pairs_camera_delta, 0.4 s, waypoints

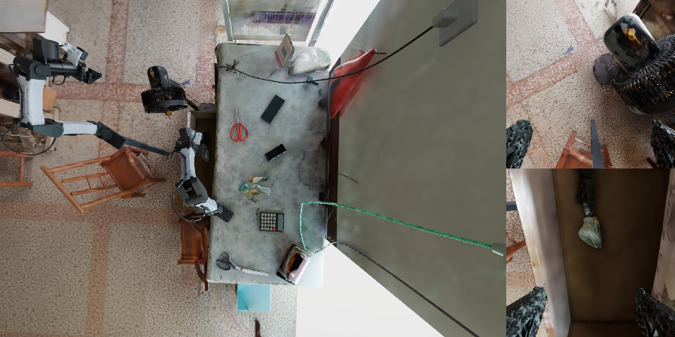R -327 -110 1250, -3 -3 100, 99 10 3, 72. L -769 -468 1006, 27 -35 90, 84 53 -4, 94. Camera 1540, 0 -5 -100

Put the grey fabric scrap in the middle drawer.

R: position x=+147 y=+25 z=-44 rotation rx=-5.7 ry=+2.1 rz=+29.7 grip=+1 | L: position x=+0 y=+0 z=+0 rotation rx=+0.0 ry=+0.0 rz=+0.1 grip=+1
